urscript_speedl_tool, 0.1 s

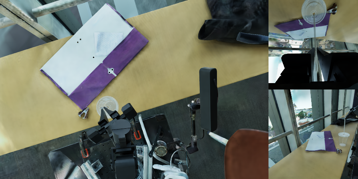R -103 873 -47, -45 64 63, -82 -1 -57, 4. Camera 1146, 1 100 3, 100 -1 0

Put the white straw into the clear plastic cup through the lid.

speedl(in_tool([0.024, -0.007, 0.017, 0.00, 0.00, 0.00]), a=5)
rq_move(255)
